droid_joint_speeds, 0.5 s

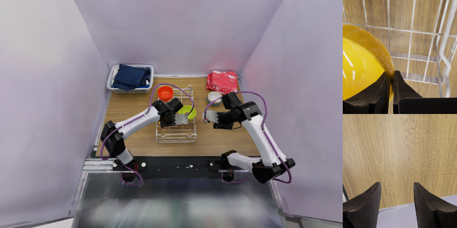R joints 21 64 77 -86 -7 -68, 179 -245 230, 21 22 -95, 98 -3 21, 36. L joints -52 92 81 -65 0 36, 212 74 153, 15 -19 -97, -99 -5 -15, 6. Camera -165 49 952, 49 -1 -87, -1 -100 1

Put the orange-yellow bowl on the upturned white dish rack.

[0.00, 0.00, 0.00, 0.00, 0.00, 0.00, 0.58, 0.00, 0.00, 0.00, 0.00, 0.00, 0.00, 0.61]
